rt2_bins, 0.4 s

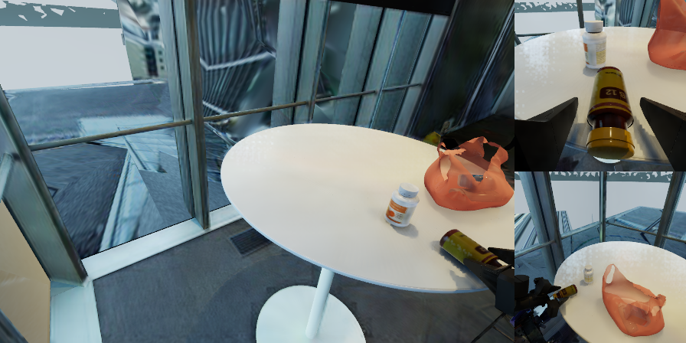R 347 14 34, 93 -13 -35, -14 -99 -2, 75. Camera 293 563 395, 73 -46 -49, -52 -86 4

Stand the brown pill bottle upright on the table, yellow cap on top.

0 128 128 123 125 111 128 31
